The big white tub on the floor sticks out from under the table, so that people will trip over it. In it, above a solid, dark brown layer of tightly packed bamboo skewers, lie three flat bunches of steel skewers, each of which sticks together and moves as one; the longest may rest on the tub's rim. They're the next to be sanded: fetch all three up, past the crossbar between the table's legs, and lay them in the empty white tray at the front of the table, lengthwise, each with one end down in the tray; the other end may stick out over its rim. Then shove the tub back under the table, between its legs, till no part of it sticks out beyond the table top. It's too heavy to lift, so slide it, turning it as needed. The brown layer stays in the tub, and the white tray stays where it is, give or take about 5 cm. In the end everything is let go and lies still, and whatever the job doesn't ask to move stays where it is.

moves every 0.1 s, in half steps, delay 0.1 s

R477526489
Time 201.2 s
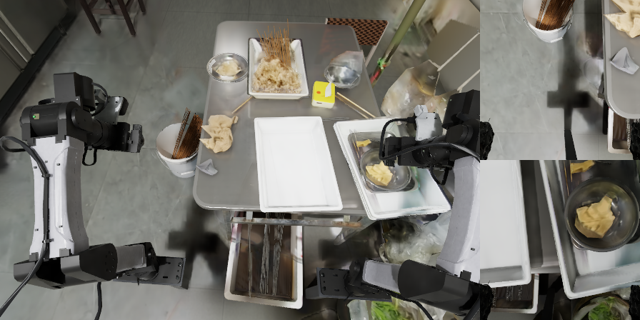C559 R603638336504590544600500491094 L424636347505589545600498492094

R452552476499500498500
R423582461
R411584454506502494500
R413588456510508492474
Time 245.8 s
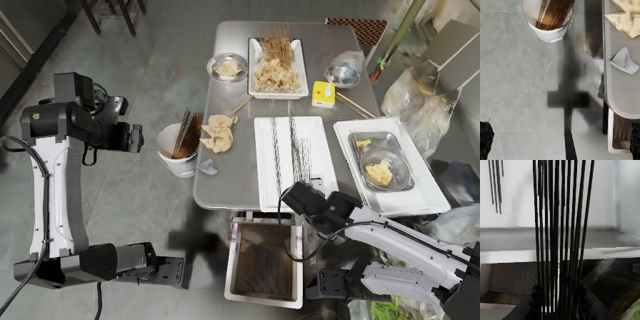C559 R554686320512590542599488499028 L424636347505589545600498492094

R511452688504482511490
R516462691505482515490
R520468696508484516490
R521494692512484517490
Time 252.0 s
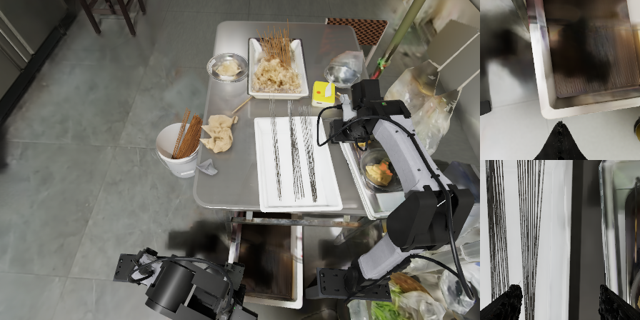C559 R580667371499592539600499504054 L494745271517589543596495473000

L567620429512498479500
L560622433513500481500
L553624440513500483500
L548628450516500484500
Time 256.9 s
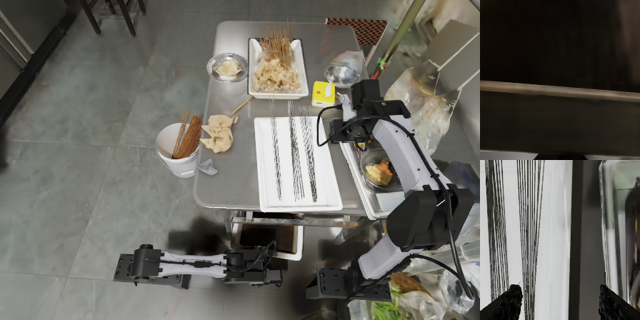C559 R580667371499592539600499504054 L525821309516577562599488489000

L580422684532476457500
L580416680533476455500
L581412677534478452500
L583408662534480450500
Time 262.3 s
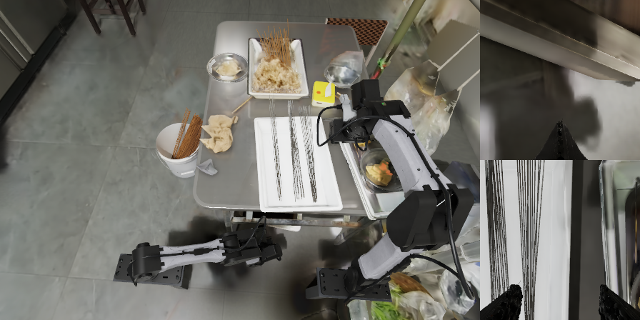C559 R580667371499592539600499504055 L532818329528570565593462501000

L504494505
L492506501
L491508499
L490508497
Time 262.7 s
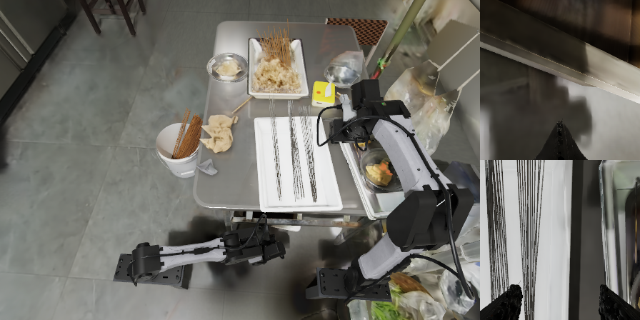C559 R580667371499592539600499504055 L535815330529569567592460502000

L492508496
L492508496
L492508496
L492508496
L492508496
L493508498
L485506467
L478502436
L459480410496502512540
L466446393495506516540
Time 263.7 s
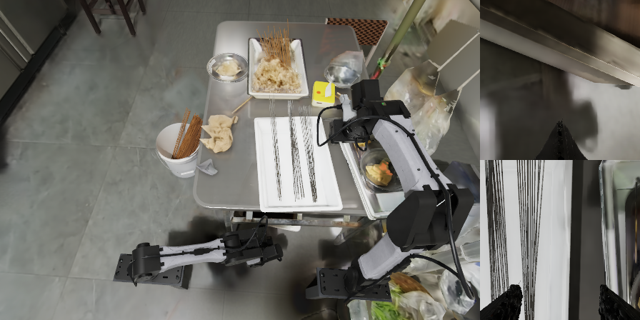C559 R580667371499592539600499504055 L529818326525571566593465503007

L484406398494506519540
L496388408494504519540
L482392409493504523540
L453408406492504532528
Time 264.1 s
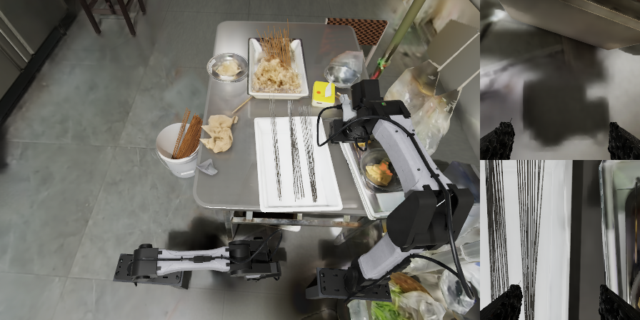C559 R580667371499592539600499504055 L524806310521576562597475499074

L432428411491504537512
L424440420492504539500
L433450434493502534500
L442456442491500530500
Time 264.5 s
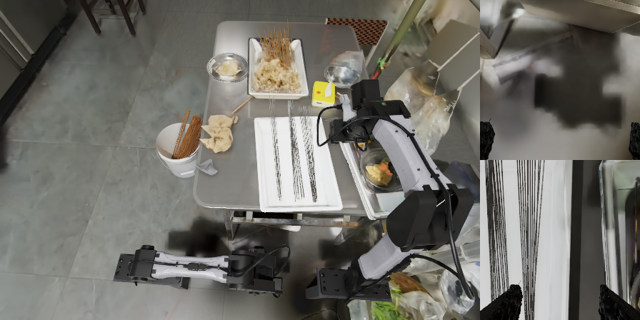C559 R580667371499592539600499504055 L519793297513579560599488495093

L456470458491500524500
L466482474492498520500
L471490484493498515500
L475494488494500513500
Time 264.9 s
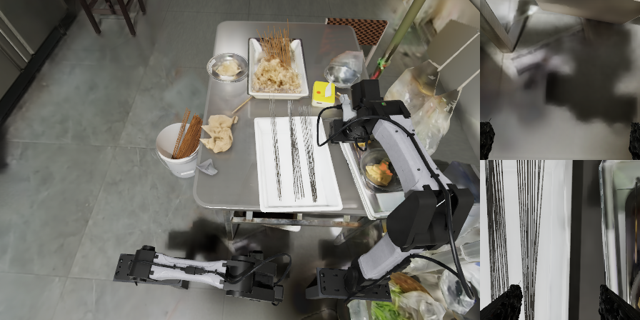C559 R580667371499592539600499504055 L516789292508581559600494495093

L480492486495500510500
L483492487495500510500
L487492487496500508500
L492494490498502505500
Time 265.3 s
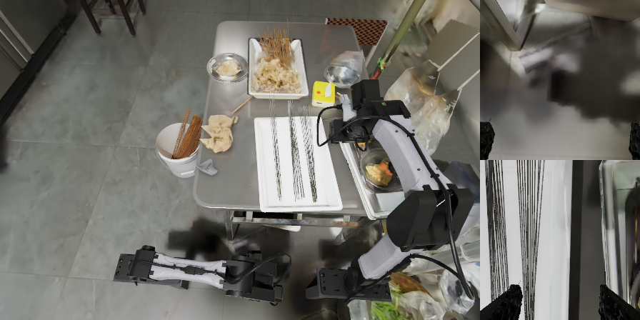C559 R580667371499592539600499504055 L513789292505582557600497496093

L494496494
L495500498
hold
hold
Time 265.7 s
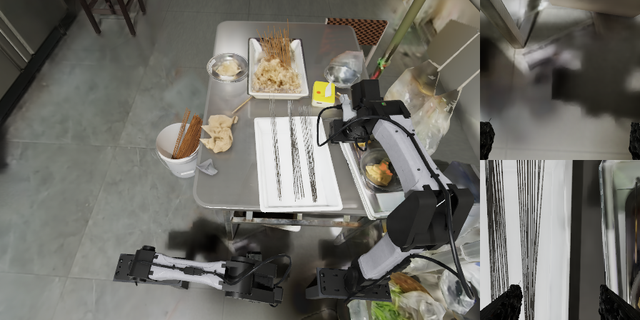C559 R580667371499592539600499504055 L512788291503582557600499495093

hold
hold
hold
hold
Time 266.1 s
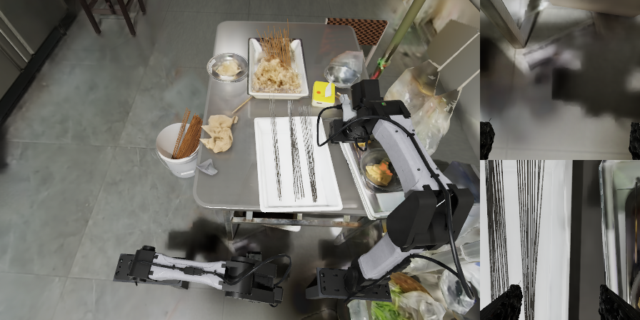C559 R580667371499592539600499504055 L512788291503582557600499495093

hold
hold
hold
hold
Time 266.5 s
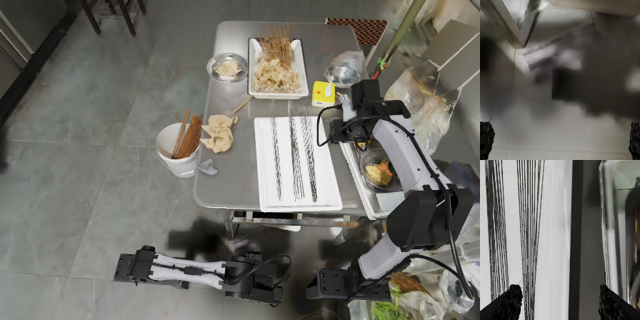C559 R580667371499592539600499504055 L512788291503582557600499495093

hold
hold
hold
hold
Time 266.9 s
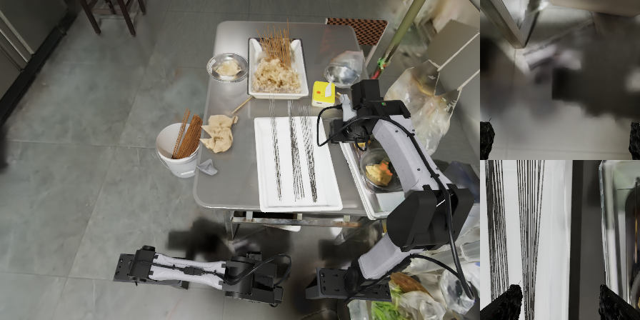C559 R580667371499592539600499504055 L512788291503582557600499495093

done
